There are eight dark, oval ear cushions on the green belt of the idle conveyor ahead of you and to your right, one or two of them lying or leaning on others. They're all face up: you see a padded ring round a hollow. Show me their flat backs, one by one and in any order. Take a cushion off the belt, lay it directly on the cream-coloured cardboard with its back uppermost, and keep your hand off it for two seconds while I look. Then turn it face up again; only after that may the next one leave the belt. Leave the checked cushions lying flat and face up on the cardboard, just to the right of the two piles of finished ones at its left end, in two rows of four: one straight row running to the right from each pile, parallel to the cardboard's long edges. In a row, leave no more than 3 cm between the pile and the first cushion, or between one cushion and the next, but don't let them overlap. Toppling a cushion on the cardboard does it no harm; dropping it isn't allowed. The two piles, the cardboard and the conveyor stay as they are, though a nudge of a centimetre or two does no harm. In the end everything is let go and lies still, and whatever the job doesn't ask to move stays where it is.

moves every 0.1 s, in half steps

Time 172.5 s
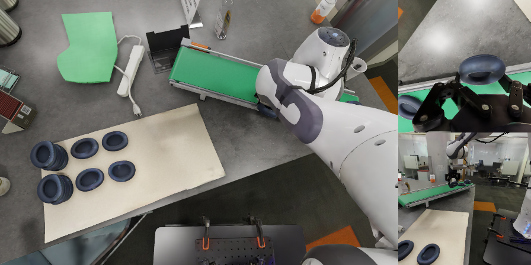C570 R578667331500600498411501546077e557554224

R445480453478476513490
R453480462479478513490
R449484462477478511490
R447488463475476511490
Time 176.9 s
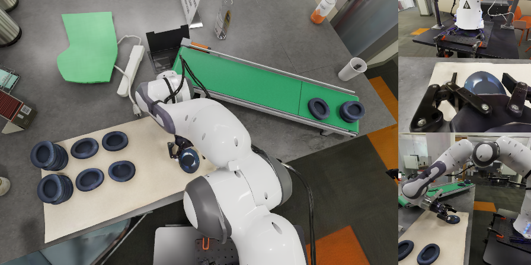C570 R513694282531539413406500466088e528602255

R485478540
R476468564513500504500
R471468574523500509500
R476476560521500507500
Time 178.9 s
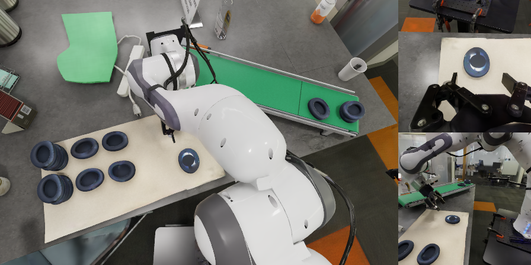C570 R505681303522575438406500467088e532580247

R501510492
R500506498
hold
R499500506
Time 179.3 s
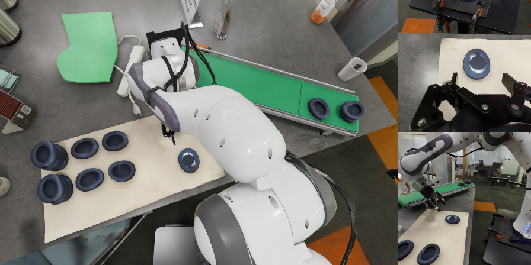C570 R505682302522575438406500467088e532580246

R499500506
R499500506
R499500506
R499500506
R499500504
R499500504
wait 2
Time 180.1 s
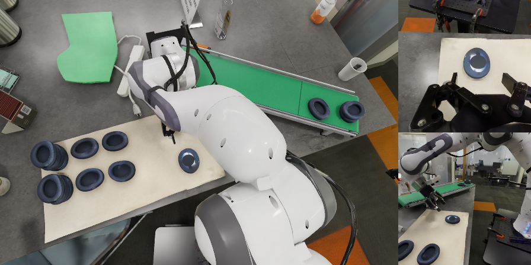C570 R505682303522575438406500467088e532580247

hold
hold
hold
hold
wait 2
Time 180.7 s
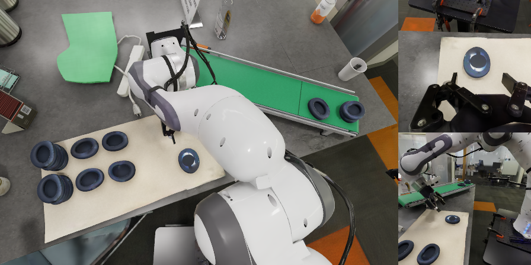C570 R505683303522575438406500467088e532580247

hold
R500496498
R499498496
hold
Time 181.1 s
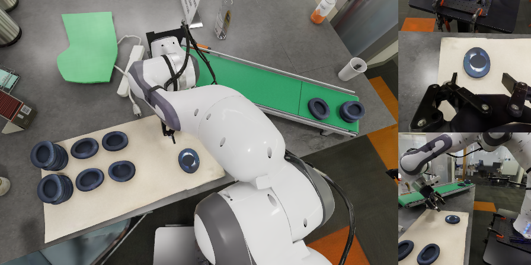C570 R505682303522575438406500467088e532580247

hold
hold
hold
hold
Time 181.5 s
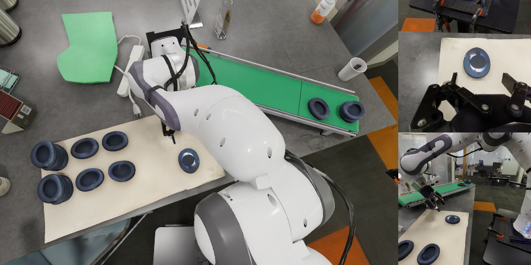C570 R505682303522575437406500467088e532580247

hold
hold
hold
hold
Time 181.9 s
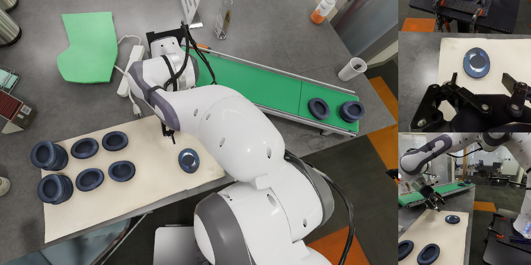C570 R505682303522575437406500467088e532581247

hold
hold
hold
R501518492494500497500
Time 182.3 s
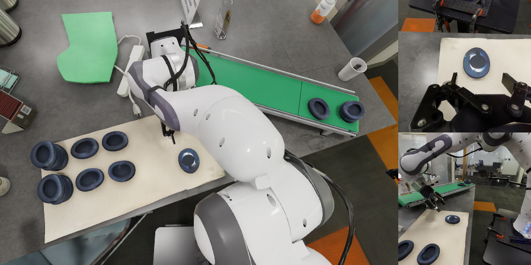C570 R505683303522575437406500467088e531581247

R502536484487498496500
R501554480483498494500
R499566480481498492500
R499570480481498492500
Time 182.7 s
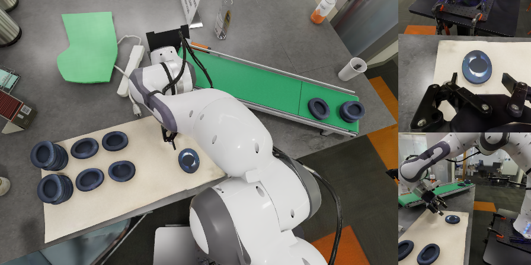C570 R506689298525568431406500466088e530586249

R499568480481498492500
R505554473483498492500
R510540468483498494500
R509522479489500495500
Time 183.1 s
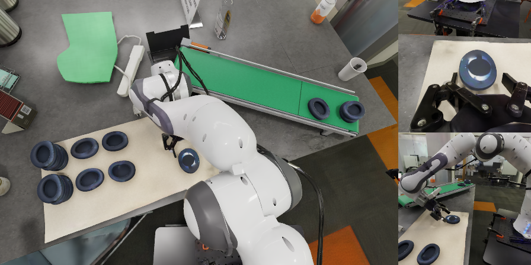C570 R507698292528560425406500465088e528594252

R511510478491500495500
R511504478494500497500
R513502476494500497500
R509502479
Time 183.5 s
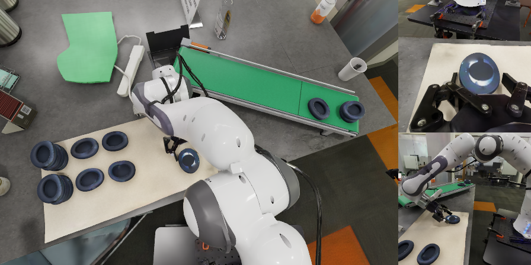C570 R508700289529557423406500465088e528596253

R511502476
R509500477498500498500
R511500476498500498500
R511498476498500498500
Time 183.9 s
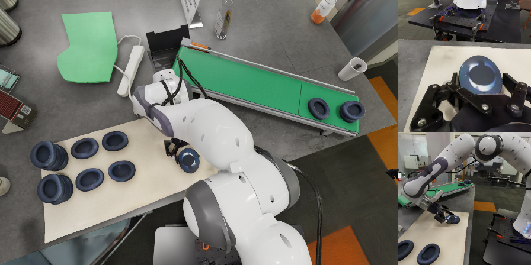C570 R509701286529554421406500465088e528596253

R511498476498500498500
R511496478
R510494485
R507492489
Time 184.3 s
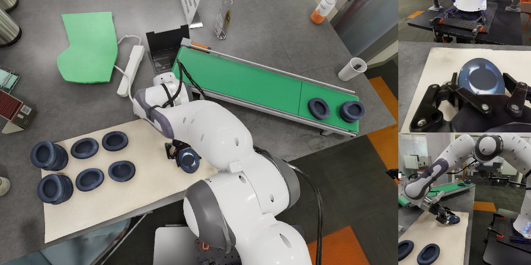C570 R510702284530553420406500465088e528595253

R505492493
R505490495
R503490496
R503492496
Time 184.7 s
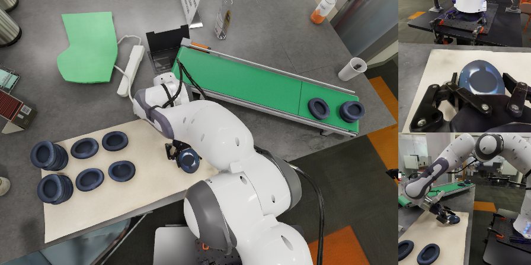C570 R510700284530552420407500464088e528594252

hold
hold
R500504500
R498506500
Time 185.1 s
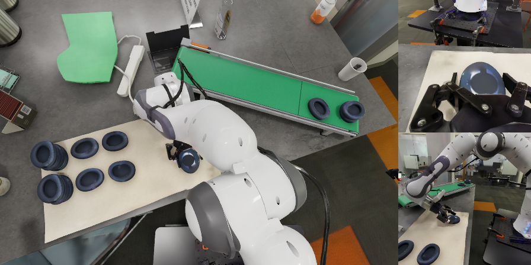C570 R511700283530554421406500465088e529592252

R498506500
R496504503
R496502503
R496502503
R496502503
R496502503
R498502502
hold
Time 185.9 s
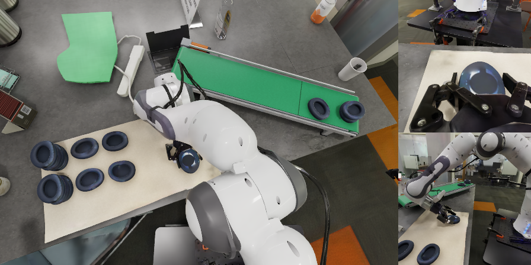C570 R510700283530554421406500465088e529592252

hold
hold
hold
hold
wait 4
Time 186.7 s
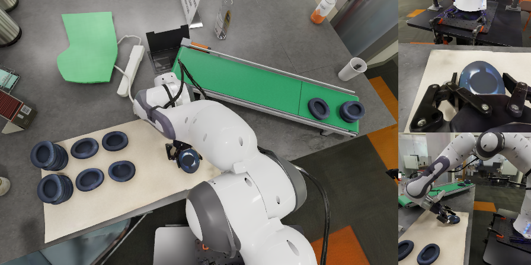C570 R510700283529554421406500465088e529592252

hold
hold
hold
hold
R502496500498500498460
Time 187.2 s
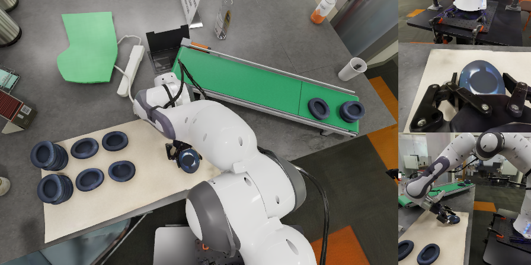C570 R510701283529554421406500465087e529593252

R502498500498500498460
R502498500498500498460
R502498498498500498460
R502498498498500498460
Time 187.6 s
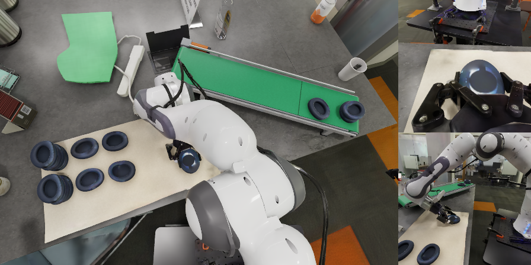C570 R510701284529554421406500465079e529593252

R502498498498500500460
hold
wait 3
R500476500508500503490
R500452502517500508490
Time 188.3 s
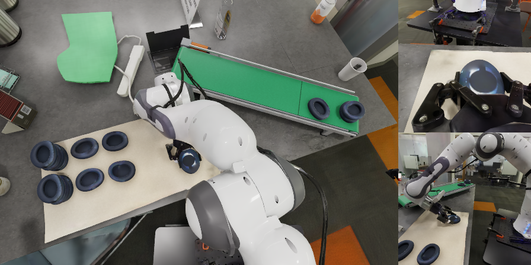C570 R510700284529554421406500465079e529591251

R498420502532498512490
R496392501545496516490
R493384495551490521490
R492388489553486521490
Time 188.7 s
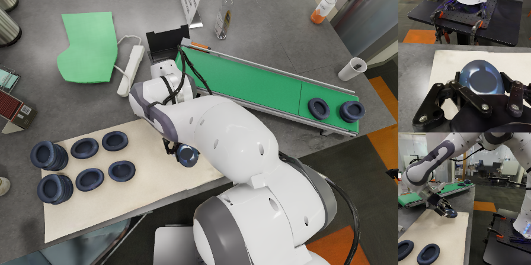C570 R507687289526569433407500464079e532577244

R488416485550476524490
R486444486547468522490
R483476492543462523490
R480494499541458521490
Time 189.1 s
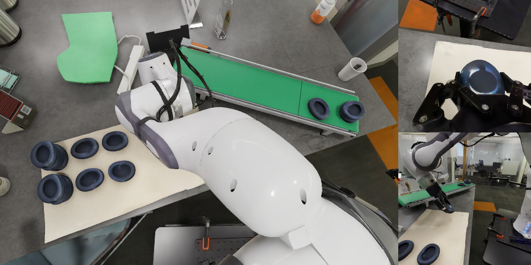C570 R501678290524585453411499454079e534561231

R478502505539454523490
R475502509537452523490
R473500512535452524490
R474496514536452526490
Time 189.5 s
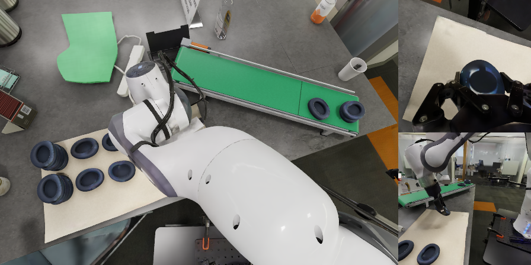C570 R494679294520594472422498437079e535555224

R472494514534452526490
R472492514534452528490
R472492514532452528490
R472492514530452530490
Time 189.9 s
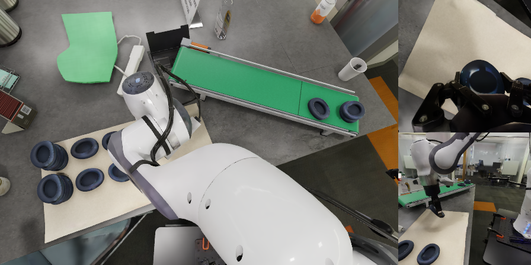C570 R486680298510599489437498422079e535552219

R472492514528452533490
R469492512525454535490
R467492510523454537490
R467490512523456537490
